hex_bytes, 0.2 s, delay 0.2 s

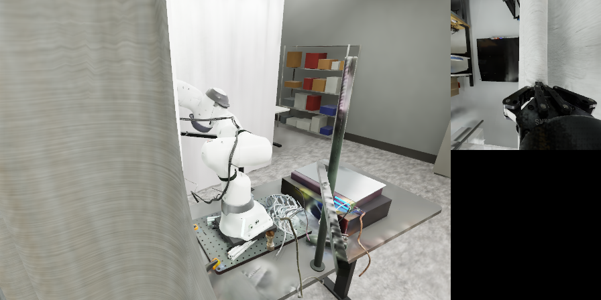R -644 43 845, -85 21 -49, 50 0 -87, 5. Camera 728, 0 38 93, 100 0 0

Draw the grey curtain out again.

7FA8027F57FE7EA7F27DC
